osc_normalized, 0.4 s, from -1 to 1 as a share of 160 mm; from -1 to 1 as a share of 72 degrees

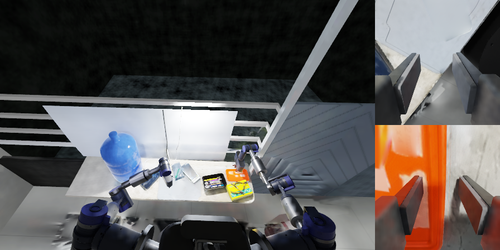R 659 -382 19, 0 0 -100, 100 4 0, 34. L 436 222 162, 0 1 -100, -84 -55 -1, 30. Camera -116 64 1354, 70 1 -71, 3 -100 1

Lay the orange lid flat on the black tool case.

[-0.003, -0.002, 0.003, 0.002, 0.002, 0.005, 1.00, 0.000, 0.000, 0.000, 0.000, 0.000, 0.000, 0.33]
